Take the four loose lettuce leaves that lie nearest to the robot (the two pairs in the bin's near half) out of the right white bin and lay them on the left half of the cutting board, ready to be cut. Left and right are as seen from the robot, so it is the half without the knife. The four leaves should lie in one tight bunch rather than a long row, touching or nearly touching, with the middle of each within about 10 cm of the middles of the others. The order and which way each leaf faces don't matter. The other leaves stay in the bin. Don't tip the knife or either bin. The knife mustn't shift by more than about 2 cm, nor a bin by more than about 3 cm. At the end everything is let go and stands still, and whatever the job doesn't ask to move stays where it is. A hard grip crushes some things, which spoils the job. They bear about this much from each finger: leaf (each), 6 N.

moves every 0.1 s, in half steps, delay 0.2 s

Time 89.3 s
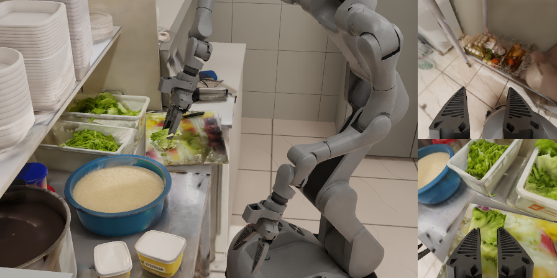C531 R458762690465589472461514591049e512637781 L525825590456587479458501591119e635718630 E500536

R503500499498500499524
R501500498498500499524
R503500499500500500513
hold
hold
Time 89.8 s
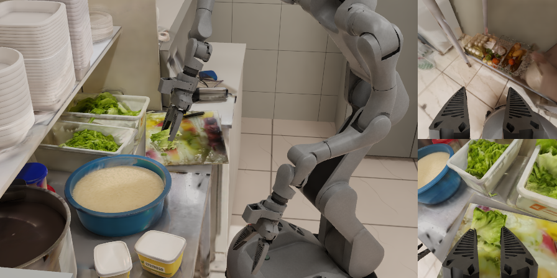C531 R458762690465589471461514591071e512637781 L525825590456587479458501591119e635718630 E500536

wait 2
R502488501
R500476500
R502472501
R504472502
R503472503
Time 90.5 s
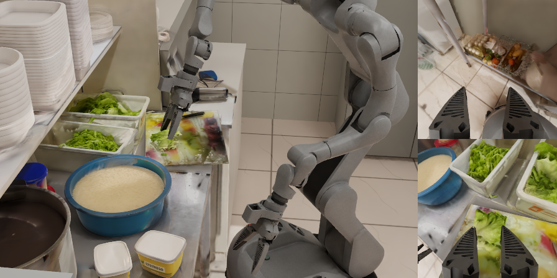C531 R457759689465589471461514591072e512636782 L525825590456587479458501591119e635718630 E500536

R503472503
R505472502502500496500
R505470502504502495500
R502470501506502496500
R499466497505500498484
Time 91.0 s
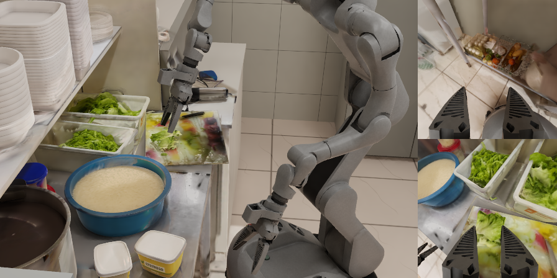C531 R458752690466590472462514591072e513633783 L525825590456587479458501591119e635718630 E500536

R499468497506500496484
R496468498506502496493
R496480498
R498490499
R500496500
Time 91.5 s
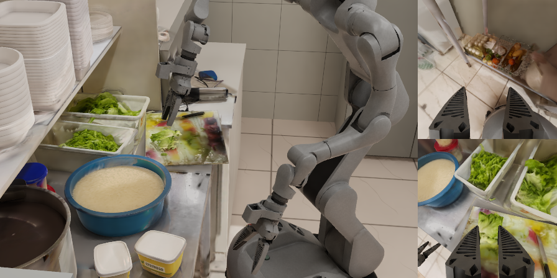C531 R458746690468592477463510592054e512629781 L525825590456587479458501591119e635718630 E500536

hold
hold
hold
hold
hold
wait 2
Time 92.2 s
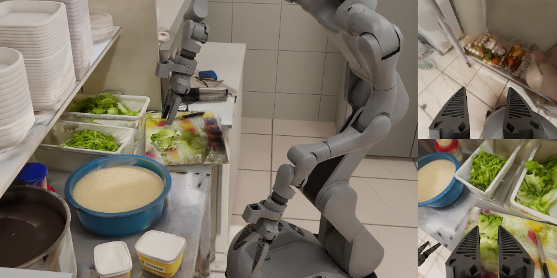C531 R458745690468592477463510592054e511628780 L525825590456587479458501591119e635718630 E500536

R478498521502508501500e501496498
R422492573512532503500e492480488
R366478638523556508500e486462472
R339450668525568513500e483452464
R358432656522566514500e487452466
R403438606514546513500e492466474
R458470547506518507500e498484490
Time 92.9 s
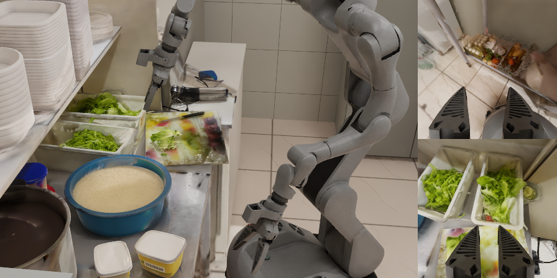C531 R434739717462592505502496600054e509622776 L525825590456587479458501591119e635718630 E500536

R487494514
R498502505
R500504504
R501504503
R501504503
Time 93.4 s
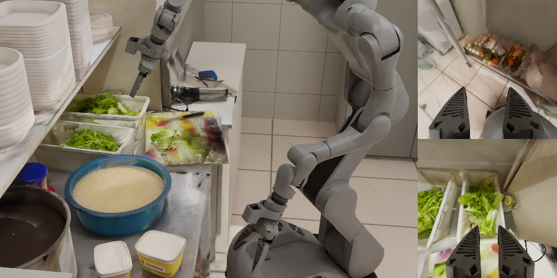C531 R425733726459590514516492598054e508619773 L525825590456587479458501591119e635718630 E500536

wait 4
R495524507503500499500e493512495
R484576521507500499500e480538480
R481616529511496500500e473562471
R490606528509496500500e477558477
R501556513e490530489
R497514501
R493498495
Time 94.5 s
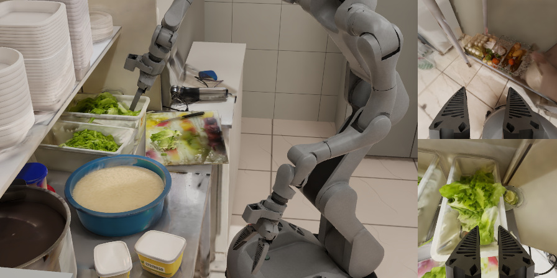C531 R422752732460590519515486598054e505627769 L525825590456587479458501591119e635718630 E500536

R493498495
R493498495
R496498498
hold
hold
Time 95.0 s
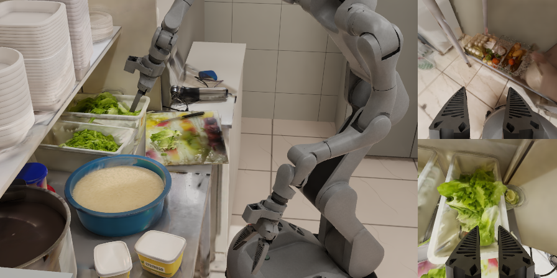C531 R422753732460590519515486598054e504628768 L525825590456587479458501591119e635718630 E500536

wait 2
R500502496
R500504491
R498510495
R496516500
R495518502
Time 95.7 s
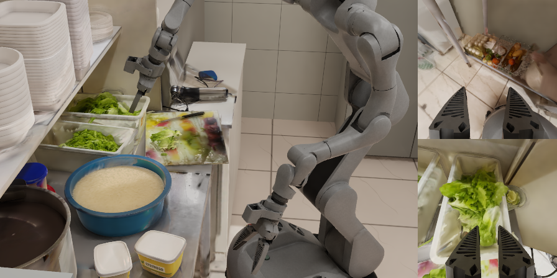C531 R422753731459589519515486598054e504628768 L525825590456587479458501591119e635718630 E500536

R495520502
R497518503
R498518504
R497516501
R497514501
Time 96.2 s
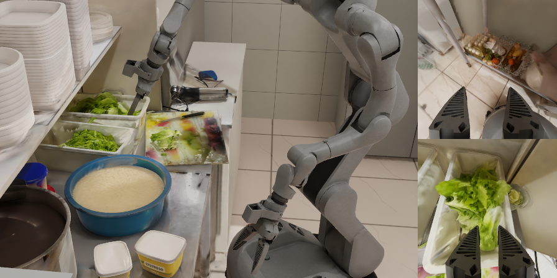C531 R420757731459589519515486598054e503630766 L525825590456587479458501591119e635718630 E500536

R499514502
R499514502e499518502
R499512502e499516502
R502514510
R503508508
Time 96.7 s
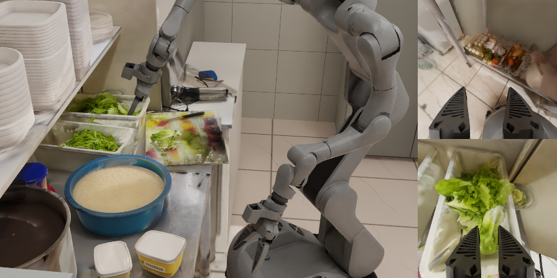C531 R419759730459589518515487598054e502633765 L525825590456587479458501591119e635718630 E500536

R505504504
R505504502501498498493
R505504502501498498493
R505504502
R503502503
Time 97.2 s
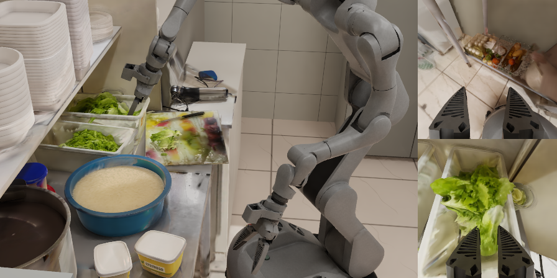C531 R419760731459589518515487598049e502634765 L525825590456587479458501591119e635718630 E500536

R503502503
hold
R499500502
R500498500
R500494500
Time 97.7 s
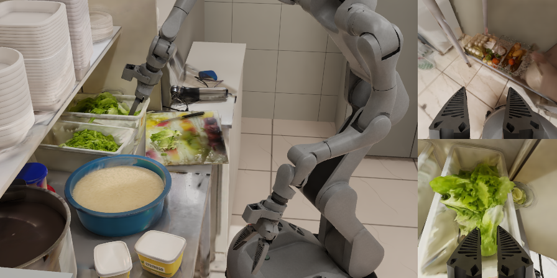C531 R419761731459590518514486598047e502634766 L525825590456587479458501591119e635718630 E500536

R497490501
R500480500
R500470500
R498474499
R500474500
R502472501
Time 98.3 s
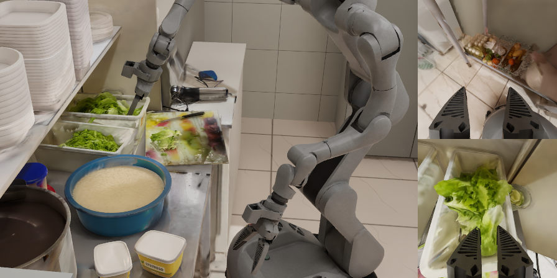C531 R419757731459589518514486598047e503632766 L525825590456587479458501591119e635718630 E500536

R501468498
R503478499
R503478497
R505474498
R503470497
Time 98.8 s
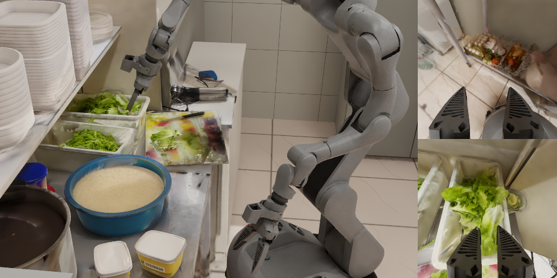C531 R419751731459589518514486598047e504629768 L525825590456587479458501591119e635718630 E500536

R503478499
R503478499
R505474498498500499500
R503468497
R503478499
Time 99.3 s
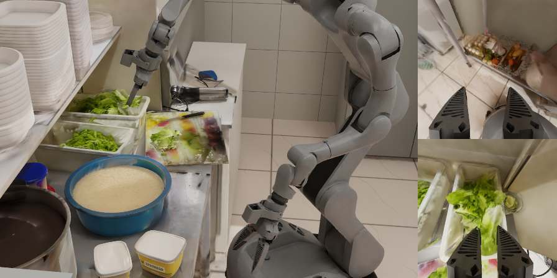C531 R419745731459589518514486598047e505626769 L525825590456587479458501591119e635718630 E500536

R503478497496500498500
R505474498
R503468497496500500500
R503478497
R503478499
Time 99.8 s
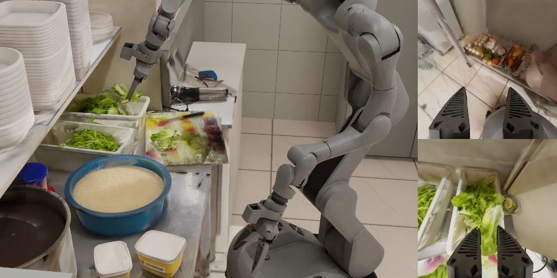C531 R420739730459590516513488599047e506623771 L525825590456587479458501591119e635718630 E500536

R503472499498498499500
R503468497
R501476498e505482502
R501490498
R501494494
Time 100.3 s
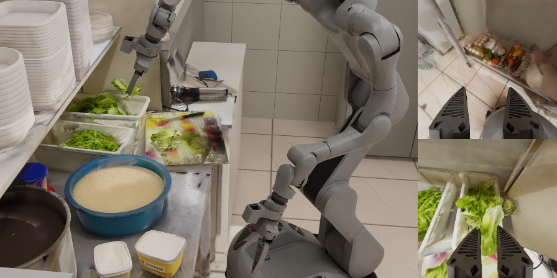C531 R420733730459590514512490599047e508621774 L525825590456587479458501591119e635718630 E500536

R500498496
hold
hold
hold
hold
hold
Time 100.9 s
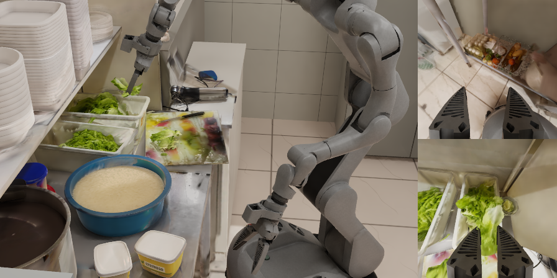C531 R420732730459590514512490599047e508619773 L525825590456587479458501591119e635718630 E500536

R506498485499498502500e500498500
R522500449497492501500e497492492
R544500404497486501500e491484476
R571500367497478501500e486478463
R602504351499474502500e485472454
R631510354500472500500e484470447
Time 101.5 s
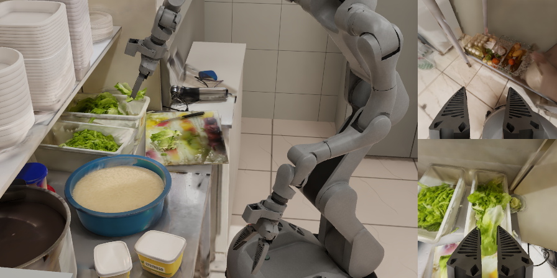C531 R427733717458590510504492600047e507617770 L525825590456587479458501591119e635718630 E500536

R651514370501472498500e485470443
R660516398502472496500e489472445
R657516427504474495500e492474448
R640512454504478495500e494478454
R609510476503484497500e496484463
